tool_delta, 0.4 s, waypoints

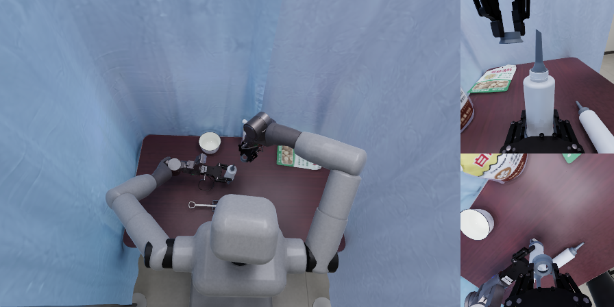R 88 1034 556, -11 99 6, 67 12 -73, 30. L 23 1168 531, 98 14 -11, -12 7 -99, 43. Camera 1285, 2 88 48, 100 -2 0

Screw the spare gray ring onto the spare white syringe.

R442494471502501477470 L500500500500500500457
